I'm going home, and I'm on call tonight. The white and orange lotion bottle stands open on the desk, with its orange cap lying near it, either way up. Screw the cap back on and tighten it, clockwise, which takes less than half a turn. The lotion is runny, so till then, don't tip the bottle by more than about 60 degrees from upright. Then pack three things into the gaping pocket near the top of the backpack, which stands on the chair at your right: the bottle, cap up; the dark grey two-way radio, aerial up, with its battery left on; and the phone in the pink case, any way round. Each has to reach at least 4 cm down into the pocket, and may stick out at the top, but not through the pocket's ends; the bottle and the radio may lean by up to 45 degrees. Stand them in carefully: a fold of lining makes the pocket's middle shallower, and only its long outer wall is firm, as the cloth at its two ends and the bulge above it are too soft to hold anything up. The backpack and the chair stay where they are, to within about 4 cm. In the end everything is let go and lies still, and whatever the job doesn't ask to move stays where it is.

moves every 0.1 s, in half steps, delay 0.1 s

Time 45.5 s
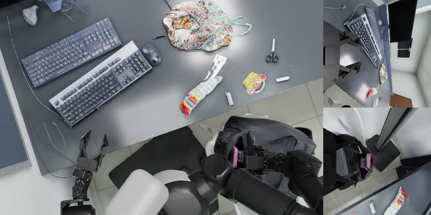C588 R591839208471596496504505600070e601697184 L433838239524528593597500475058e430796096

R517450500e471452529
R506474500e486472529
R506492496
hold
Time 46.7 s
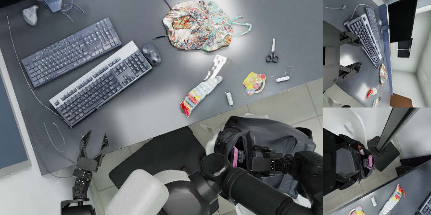C588 R593830208472596496504505600070e596688187 L433838239524528593597500475058e430796096

hold
hold
hold
hold
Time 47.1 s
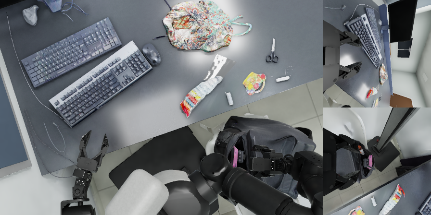C588 R593830208472596496504505600070e596688187 L433838239524528593597500475058e430796096

done
